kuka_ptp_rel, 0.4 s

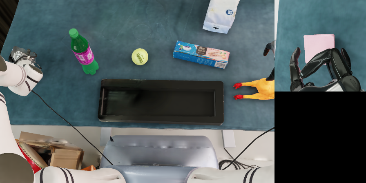R joints 37 -60 5 -104 -32 53 -37, 410 -380 118, 6 36 -93, 99 -11 2, 89, tips -22 73 136, -30 150 143, -31 76 88, -43 83 71, -60 84 59. L joints -62 -82 18 -61 -19 38 74, 454 532 51, -26 21 -94, 96 20 -21, 104, tips 31 65 137, 45 159 140, 41 79 87, 54 83 72, 65 80 56. Camera -18 -7 835, 43 9 -90, 2 -100 -9

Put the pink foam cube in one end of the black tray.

R: PTP_REL {A1 3.64, A2 -7.29, A3 2.48, A4 -1.58, A5 6.68, A6 10.86, A7 -4.86}
R: GRIP(88.4)
L: PTP_REL {A1 -0.06, A2 -0.21, A3 -0.09, A4 0.25, A5 -0.50, A6 0.15, A7 0.20}
L: GRIP(63.1)
L: SET_thumb({thumb_x -1.7, thumb_y 11.7, thumb_z -5.2})
L: SET_index({index_x 2.1, index_y -14.3, index_z 1.9})
